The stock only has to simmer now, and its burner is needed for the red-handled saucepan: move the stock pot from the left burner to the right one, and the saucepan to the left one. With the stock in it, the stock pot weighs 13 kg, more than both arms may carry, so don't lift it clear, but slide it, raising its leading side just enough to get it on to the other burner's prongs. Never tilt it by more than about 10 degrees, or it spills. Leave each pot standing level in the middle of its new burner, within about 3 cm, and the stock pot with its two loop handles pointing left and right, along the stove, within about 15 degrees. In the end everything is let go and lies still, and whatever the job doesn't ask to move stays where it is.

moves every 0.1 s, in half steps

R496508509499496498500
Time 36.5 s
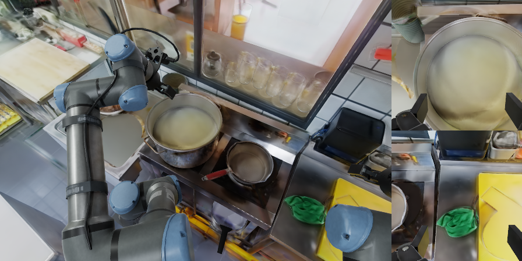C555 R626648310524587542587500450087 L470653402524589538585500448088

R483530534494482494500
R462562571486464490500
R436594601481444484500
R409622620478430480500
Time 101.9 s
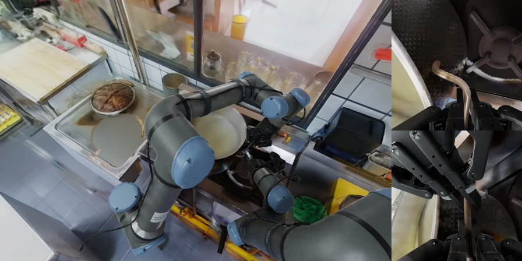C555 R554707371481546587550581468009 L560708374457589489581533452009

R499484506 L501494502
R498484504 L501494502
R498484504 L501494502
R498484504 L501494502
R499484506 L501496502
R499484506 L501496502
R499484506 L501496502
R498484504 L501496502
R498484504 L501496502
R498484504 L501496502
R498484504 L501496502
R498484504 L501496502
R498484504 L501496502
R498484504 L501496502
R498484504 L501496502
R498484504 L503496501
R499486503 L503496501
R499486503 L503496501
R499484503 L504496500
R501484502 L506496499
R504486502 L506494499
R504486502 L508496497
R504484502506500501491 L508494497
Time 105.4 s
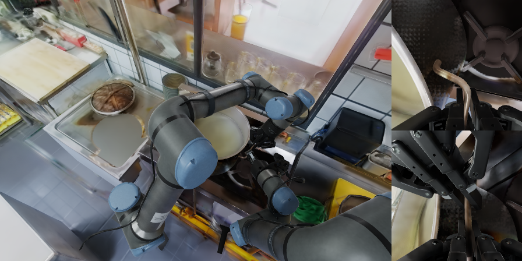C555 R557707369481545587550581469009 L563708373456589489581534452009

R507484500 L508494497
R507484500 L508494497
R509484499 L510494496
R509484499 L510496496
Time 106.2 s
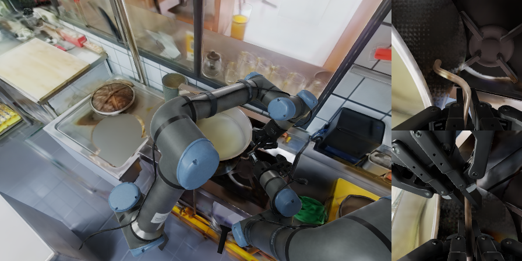C555 R560707368481545587550581469009 L566708371456589489581534452009

R507484500504498502491 L506496499
R507482500 L508496497
R509484499 L508496497
R507484500 L506496499
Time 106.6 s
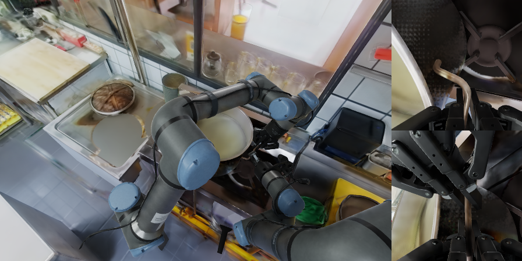C555 R561707367480546587550581469009 L567708371457589489581533452009

R506484501506502501491 L504496500
R506484501506502501491 L504496500
R506484501 L506496499
R506486501 L504498500
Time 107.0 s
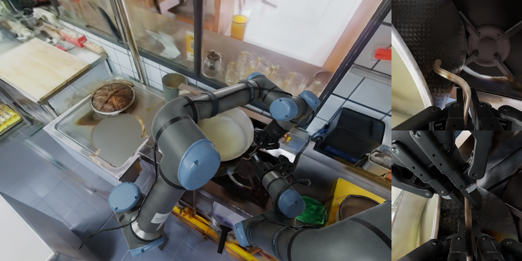C555 R561707367481545587550581469009 L567708371457589489581533452009

R506486501 L504498500
R504486500 L503498498
R506486501 L506498499
R507486500 L506498499
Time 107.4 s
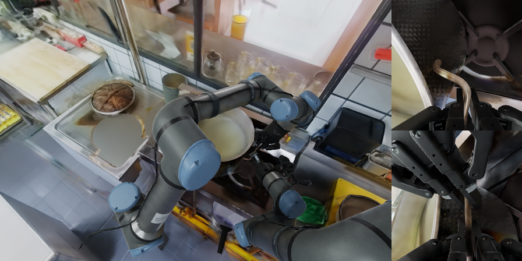C555 R562707367481545587550581469009 L568708370457589489581533452009

R507486500 L506498499
R506486501 L503498498
R506486501 L504500500
R507486500 L504500500
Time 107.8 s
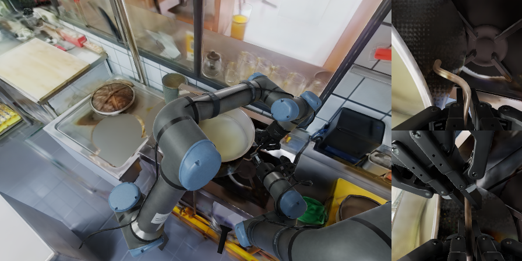C555 R562707366480545587550581469009 L568708370457589489581533452009

R507486500 L504500500
R506486501
R504486502
R504486502
R502486503
R502486503
R502486503
R502486503
R502486503
R502486503
R502486503
R502486503
R502486503
R502486503
R504486502 L501498502
R504486502 L503498501
R504486502
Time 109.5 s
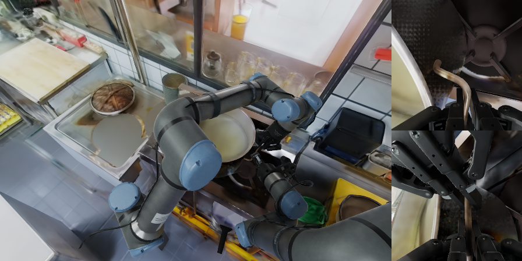C555 R563707366481545587550581469009 L569708370457589489581533452009

R503486501 L503498498
R503486501 L503498498
R504486500 L505498497
R506486501 L508498497
R507486500 L508498495
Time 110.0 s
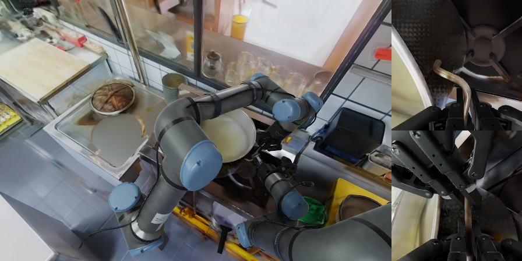C555 R564707366481545587550581469009 L569708369457589489581534452009

R507486500 L508498495
R506486499 L508498495
R508486497 L508498495
R508486497 L508498495
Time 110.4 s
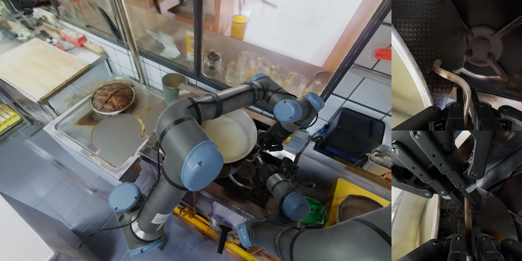C555 R565707365481545587550581469009 L571708369456589489581534452009

R508486497 L508498495
R509486499 L508498495
R509486499 L508498495
R507486500 L510498496
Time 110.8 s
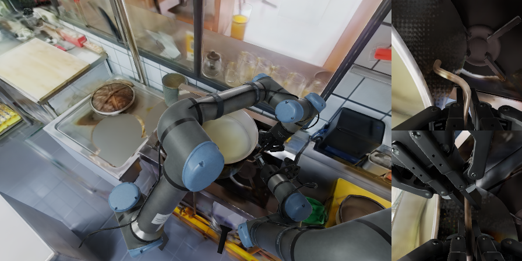C555 R566707364481545587550581469009 L572708368457589489581534452009

R508486497 L508498495
R508486497 L510498494
R508486497 L510498494
R509486499 L510498496
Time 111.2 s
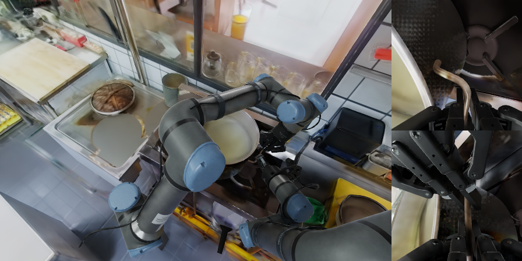C555 R567707364481545587550581469009 L573708367456589489581534452009

R509486499 L508498495
R506486499 L508498495
R506486499 L508498495
R508486497 L508498495
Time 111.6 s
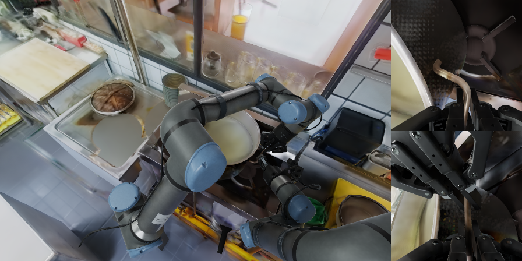C555 R568707363481545587550581469009 L574708367456589489581534452009

R509486499 L510498496
R509486499 L508496495
R509486499 L510496496
R509486499 L510496496
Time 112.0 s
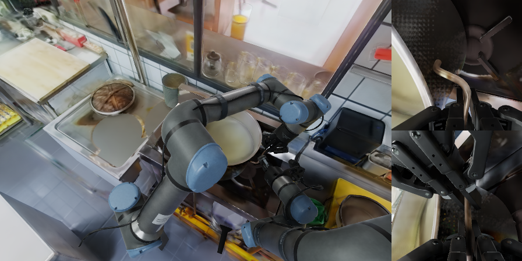C555 R570707362481545587550581469009 L576708366456589489581534452009

R508486497 L508496495
R508486497 L508496495
R508486497 L508496495
R509486499 L510496496
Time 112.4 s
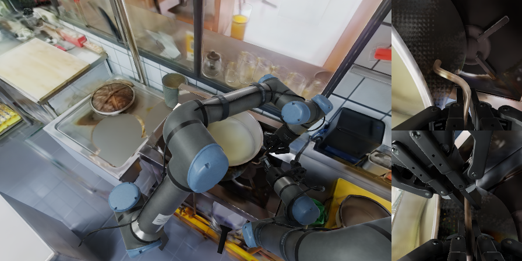C555 R571707362481545587549581469009 L577708366456589489581534452009

R509486499 L508496495
R509486499 L508496495
R508486497 L508496495
R508486497 L508496495
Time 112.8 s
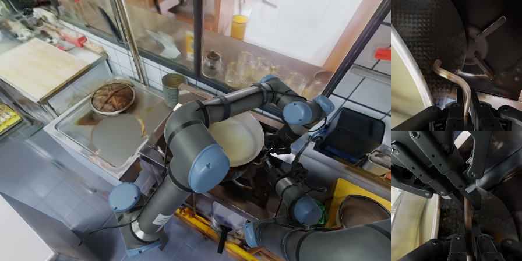C555 R572707361481545587549581469009 L578708365456589489581534452009

R509486499 L508496495
R509486499 L508496497
R509486499 L508496497
R509486499 L507496496
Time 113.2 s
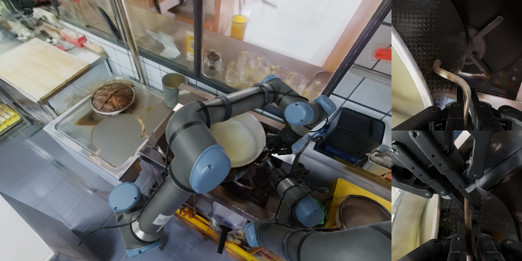C555 R573707361481545587549581469009 L579708364457589489581534452009

R508486497 L507496496
R508486497 L508496495
R509486499 L508496495
R509486499 L508496497
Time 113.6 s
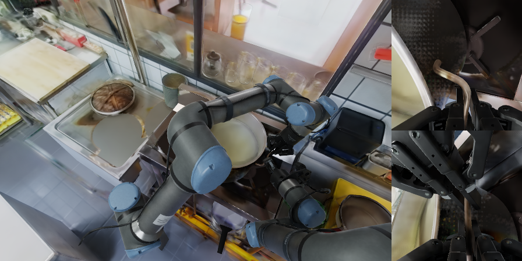C555 R575707360481545587549581469009 L581708364456589489581534452009

R509486499 L508496497
R509486499 L507496496
R509486499 L508496495
R509486499 L507496496
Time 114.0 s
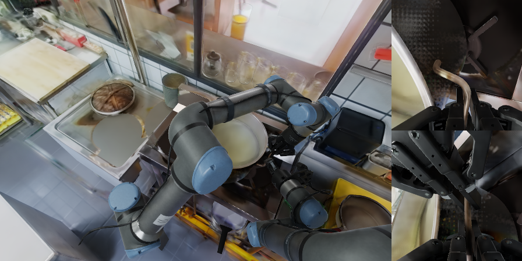C555 R576707359480545587549581469009 L582708363457589489581534452009

R509486499 L508496495
R508486497 L507496496
R506486499 L505496497
R506488499 L505496497
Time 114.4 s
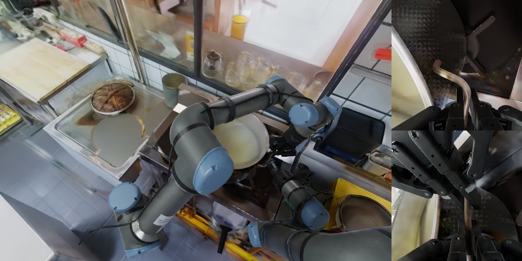C555 R577707359481545587549581469009 L583708362457589489581533452009

R507488500 L506496499
R507488500 L506496499
R506488501 L505496497
R504488500 L503498498
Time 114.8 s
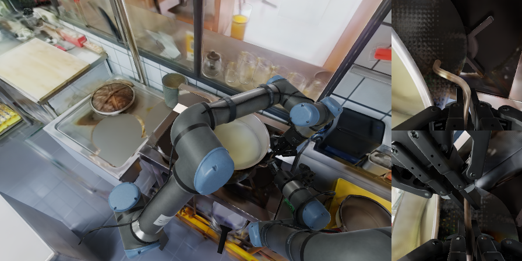C555 R578707358481545587549581469009 L584708362457589489581533452009

R506488499 L505498497
R504490500 L503500498
R503494501
R503496501
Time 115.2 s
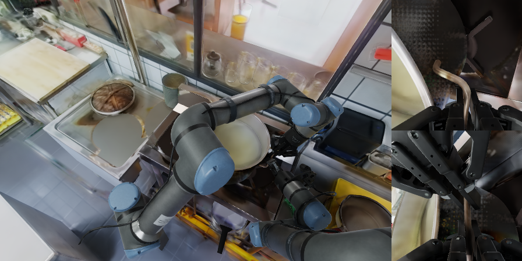C555 R578706358480544587549582470009 L584708362457590489581533452009

L500502500
R503498501
R502498499 L500504500
R502500499 L497504499
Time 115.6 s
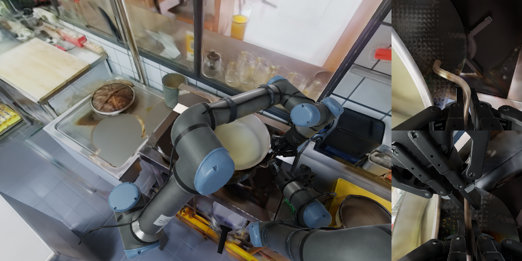C555 R578707358481544588549582470009 L584708362457590489581533452009

hold
hold
L496500500
L496500500
L496500500
L496500500
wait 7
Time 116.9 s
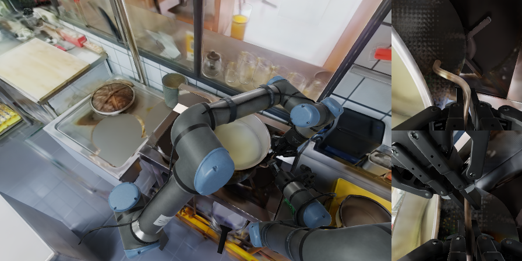C555 R579707358481544588549582470009 L584708362457590489581533452009

L500500500498498501514
L502500499498498501512
L507490500498498501512
L512480500
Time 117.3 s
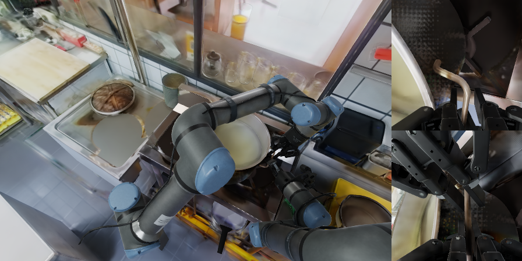C555 R579707358481544588549582470009 L585707362457590489582533453022

L513478502
L512478500
L511478503
L510480501
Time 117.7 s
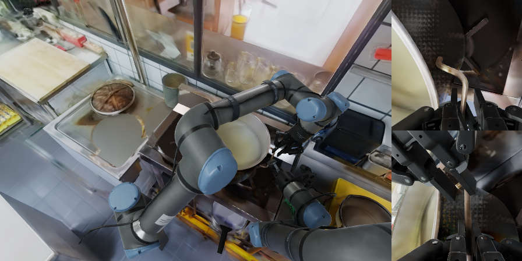C555 R579707358481544588549582470009 L587702363457590488582533453021

L510478501
L509476499
L507476500
L501476497
